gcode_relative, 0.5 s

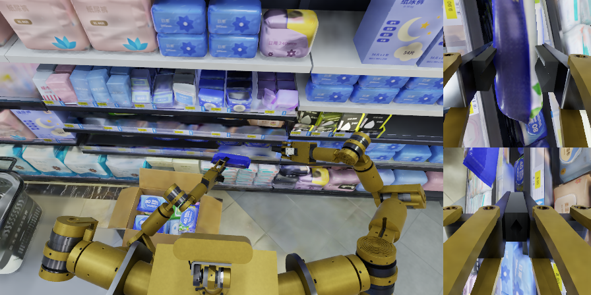R 545 -231 729, 52 49 -70, 80 0 60, 0. L 546 -4 582, 81 -38 -45, -40 22 -89, 33. Camera -130 -27 1728, 56 4 -83, 6 -100 0

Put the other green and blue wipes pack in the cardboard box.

T2 G91 G1 X-48.0 Y38.3 Z-26.8 A16.5 B-14.9 C-11.4 S0.0
